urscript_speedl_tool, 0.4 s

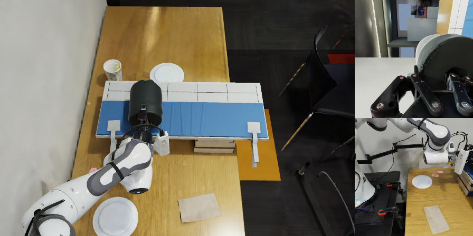R -131 1076 760, 1 0 100, 1 100 0, 47. Camera 1369, 0 83 56, 100 0 0

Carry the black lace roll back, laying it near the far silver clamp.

speedl(in_tool([-0.001, 0.051, 0.006, 0.00, 0.00, 0.00]), a=5)
rq_move(234)
